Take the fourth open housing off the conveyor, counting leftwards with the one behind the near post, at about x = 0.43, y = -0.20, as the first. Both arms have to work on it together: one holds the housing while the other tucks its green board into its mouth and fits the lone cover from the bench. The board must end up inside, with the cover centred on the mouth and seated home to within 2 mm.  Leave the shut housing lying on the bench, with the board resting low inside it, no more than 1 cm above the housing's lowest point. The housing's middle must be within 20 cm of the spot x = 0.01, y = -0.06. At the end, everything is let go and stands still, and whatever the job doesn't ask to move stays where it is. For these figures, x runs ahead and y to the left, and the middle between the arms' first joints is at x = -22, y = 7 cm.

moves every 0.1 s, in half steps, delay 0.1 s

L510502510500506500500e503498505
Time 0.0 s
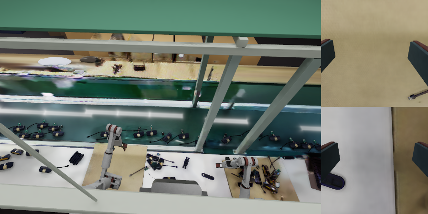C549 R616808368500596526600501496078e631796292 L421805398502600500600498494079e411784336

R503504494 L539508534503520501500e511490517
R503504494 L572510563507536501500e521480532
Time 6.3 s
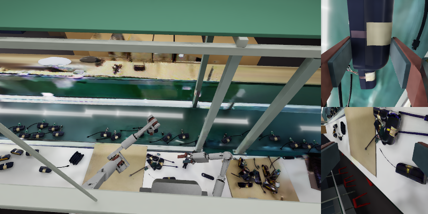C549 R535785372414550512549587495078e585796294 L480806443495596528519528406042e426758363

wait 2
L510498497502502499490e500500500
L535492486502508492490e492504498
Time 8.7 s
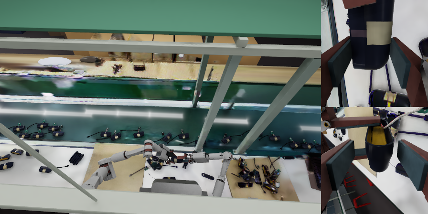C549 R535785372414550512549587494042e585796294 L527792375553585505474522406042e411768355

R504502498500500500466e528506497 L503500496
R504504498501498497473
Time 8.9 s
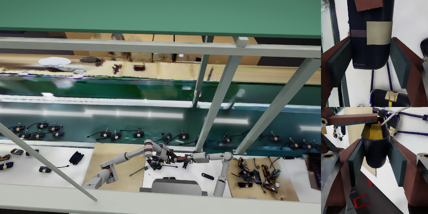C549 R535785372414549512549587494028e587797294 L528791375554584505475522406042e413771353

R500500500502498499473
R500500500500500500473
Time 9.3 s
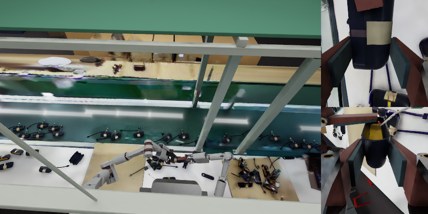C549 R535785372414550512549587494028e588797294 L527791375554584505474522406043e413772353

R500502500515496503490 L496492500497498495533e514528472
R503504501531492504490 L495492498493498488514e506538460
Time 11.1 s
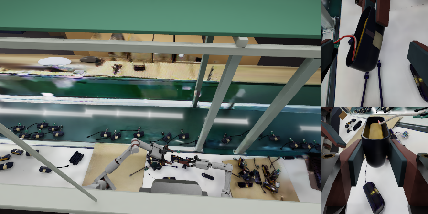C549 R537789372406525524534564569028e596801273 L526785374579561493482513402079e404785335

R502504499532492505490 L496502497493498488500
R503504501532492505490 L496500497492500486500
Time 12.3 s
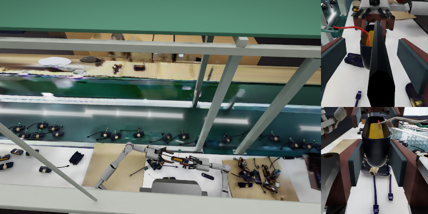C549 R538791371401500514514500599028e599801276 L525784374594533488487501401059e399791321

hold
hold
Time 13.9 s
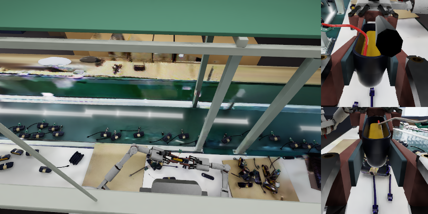C549 R538791371401499514514500599028e599801276 L533788373593534487486501401028e405793321

L500500500500500500473
hold
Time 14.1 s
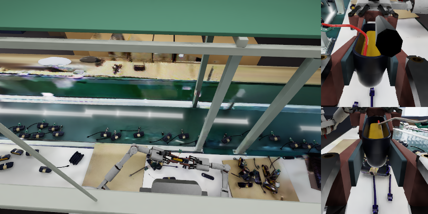C549 R538791371401499514514500599028e599801276 L533788373593534487486501401028e405793321

hold
R500500500500500500515
R500498500500500500515
R511480499500500500513
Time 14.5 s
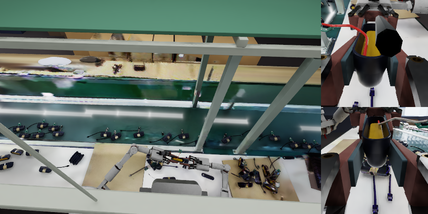C549 R538790371401499514514500599033e599801276 L533788373593534487486501401028e405793321

R521464498
R534436495
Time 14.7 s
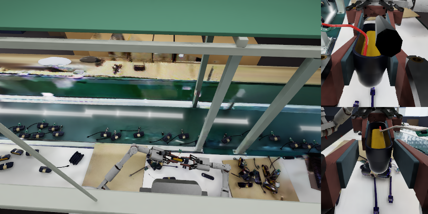C549 R539788371401499514514500599040e600801276 L532789373593534488486501401028e405793321

R547410495
R529446498
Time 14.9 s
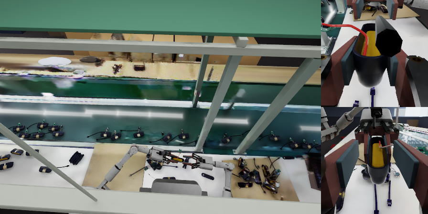C549 R543779370401499514514500599040e602801278 L532789373593534488486501401028e405793321

R507490501
hold
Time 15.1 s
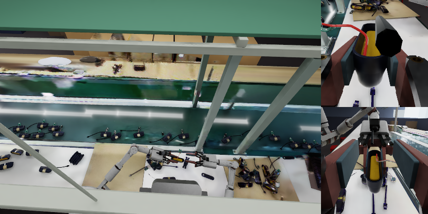C549 R546774371401499514514499599040e603801280 L532789373593534488486501401028e405793321

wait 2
R490496498503496496500e501500511
R467490493514486488500e503496535
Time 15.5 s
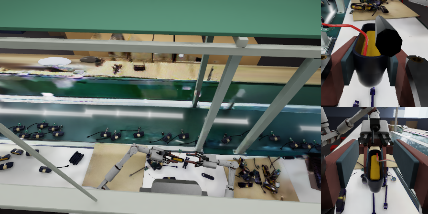C549 R545774370401500513513499599040e603801280 L532789373593534488486501401028e405793321

R438486486528474476500e504492566
R420486482540466465500e504484593
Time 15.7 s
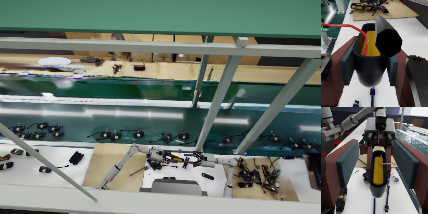C549 R540774369400505506506491599040e603800285 L532789373593534488486501401028e405793321

R418490478551460455500e508474616
R430500479557454445500e510462633
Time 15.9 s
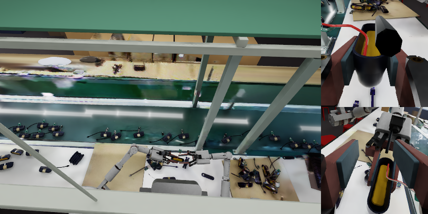C549 R531773366402520495489475596040e604798296 L532789373593534488486501401028e405793321

R450510491564454438500e511446644
R477518508567456435500e513432643
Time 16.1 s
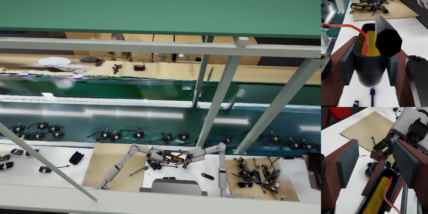C549 R524774364411544485465459584040e605794310 L532789373593534488486501401028e405793321

R507520526565460431500e513420638
R532512547564466429500e513410629
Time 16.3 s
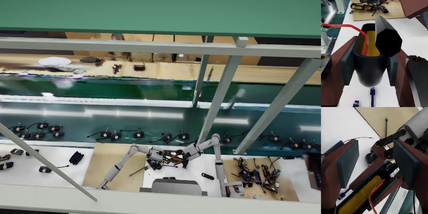C549 R523777365429569486441452565040e606786325 L532789373593534488486501401028e405793321

R546500561560472434500e512406612
R554486566553480442500e512410594
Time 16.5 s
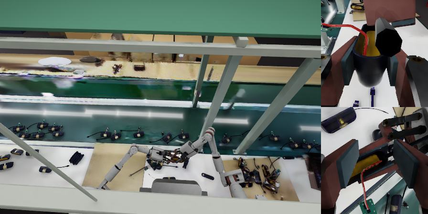C549 R527778370451587498422457546040e608777338 L532789373593534488486501401028e405793321

R554478559542486450500e510420574
R544476549530492463500e508436553
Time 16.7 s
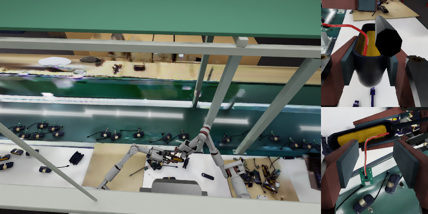C549 R533777377470595512411468533040e609768347 L532789373593534488486501401028e405793321

R526484531518496479500e504462529
R511494512507498492500e501486511
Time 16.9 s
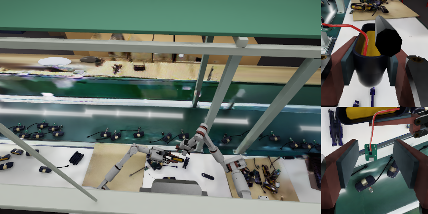C549 R537775382481596521407475528040e610762352 L532789373593534488486501401028e405793321

hold
hold
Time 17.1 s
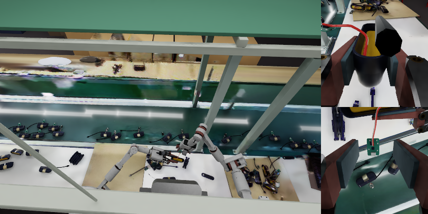C549 R538775382483596522407477527040e610760352 L532789373593534488486501401028e405793321

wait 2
R498510501496498502493
R498524501493496504493
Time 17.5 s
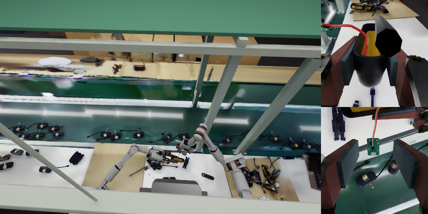C549 R538775383482596522407477527040e610761352 L532789373593534488486501401028e405793321

R501528502492496502495
R501526502492496502500e484528479
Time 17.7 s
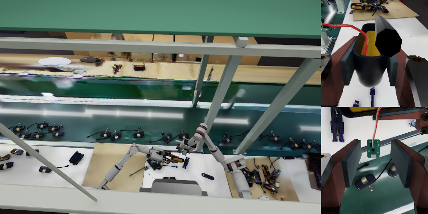C549 R538777383481596519406476526035e611762351 L532789373593534488486501401028e405793321

R499524503492498502500e478530476
R493522499490498503500
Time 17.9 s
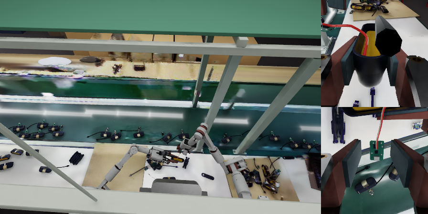C549 R538781383480597516406477525034e610765349 L532789373593534488486501401028e405793321

R496518500495498503500
R498516501
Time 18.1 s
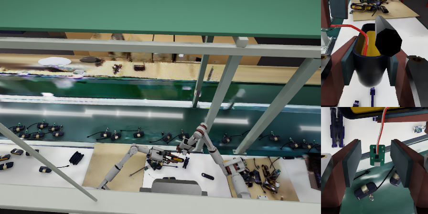C549 R538783383480597513406477525034e609767348 L532789373593534488486501401028e405793321

R498512501500500500477e486514487
R500506500500500500477e482514487
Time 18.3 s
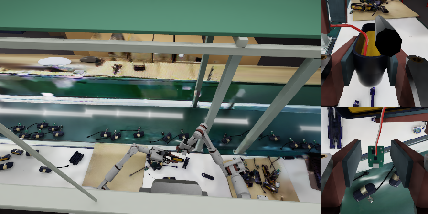C549 R538784384479597513406476525030e609768347 L532789373593534488486501401028e405793321

R496502497498500501487
R497500499500500500495
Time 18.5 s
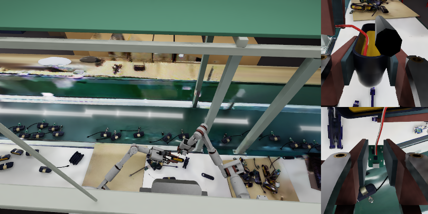C549 R537785384479597513406476525017e607769345 L532789373593534488486501401028e405793321

R498492492497512506495
R499484482492526515495
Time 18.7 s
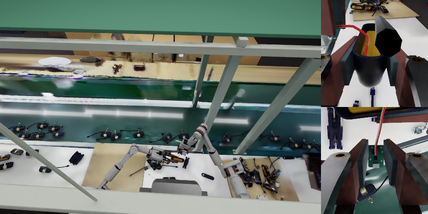C549 R537784383478597513407475527017e607770345 L532789373593534488486501401028e405793321

R496484480492528518505
R497488481491528516500
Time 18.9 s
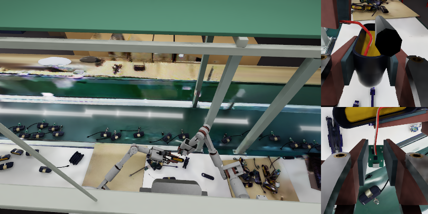C549 R537782381473596512412471537017e606772343 L532789373593534488486501401028e405793321

R498490483491528516500
R496490484492528518500
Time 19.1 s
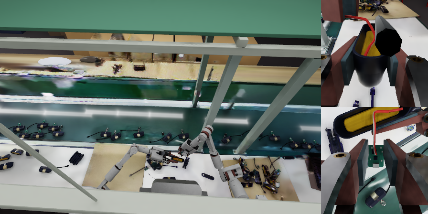C549 R537781379469594512419467548018e605774340 L532789373593534488486501401028e405793321

R496492484491524516500
R498494488491522514500
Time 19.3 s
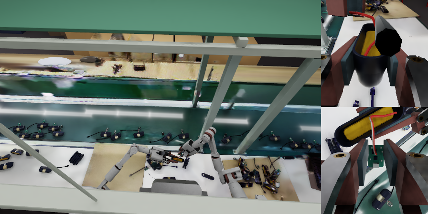C549 R536780378464592512426464557018e604777337 L532789373593534488486501401028e405793321

R497496490494518510500e485518476
R497498490495516512500
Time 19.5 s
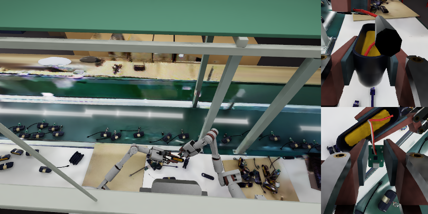C549 R536779377461591513433462564018e603779335 L532789373593534488486501401028e405793321

R495496491493518513500
R498498492494518510500
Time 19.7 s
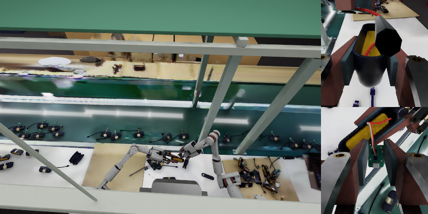C549 R536779376457589513439461569018e602781332 L532789373593534488486501401028e405793321

R500498496497510506500
R500500496497510506500
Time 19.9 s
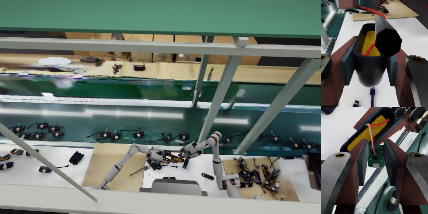C549 R536779375455588514444460573018e601782330 L532789373593534488486501401028e405793321

R497498495496516509500
R496498493494516510500
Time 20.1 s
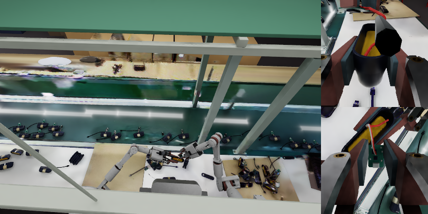C549 R536779374454587515449460576018e600783329 L532789373593534488486501401028e405793321

R497500495495512507500
R500500496497512506500
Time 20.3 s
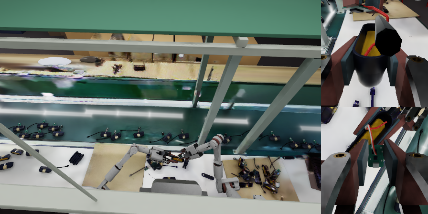C549 R535778374451586516455460580018e599785326 L532789373593534488486501401028e405793321

R500498496496514509500
R497500495494514510500
